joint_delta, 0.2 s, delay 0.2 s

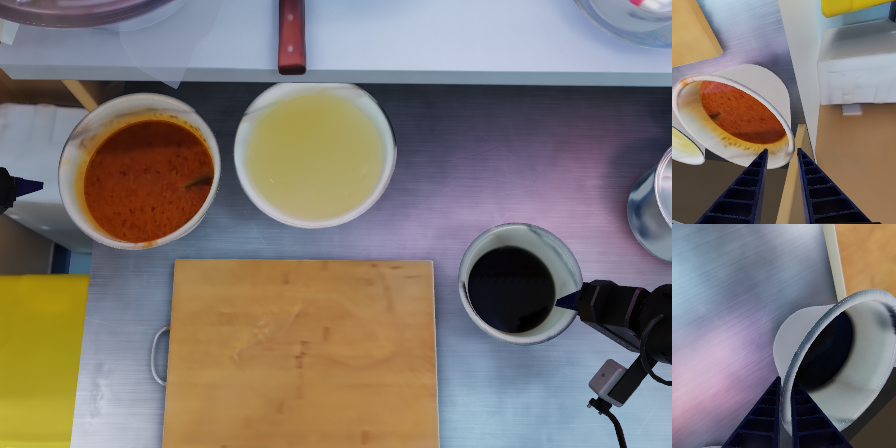R joints -69 -100 94 -112 61 -30 -61, 326 -306 95, 15 41 -90, 35 83 44, 11. L joints -71 92 -78 -77 -52 -56 109, 453 393 180, 25 -31 -92, 23 94 -26, 32. Camera 195 -4 973, 26 1 -97, 2 -100 0

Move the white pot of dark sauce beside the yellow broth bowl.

R448657462641575458677489 L500500500500500500500501
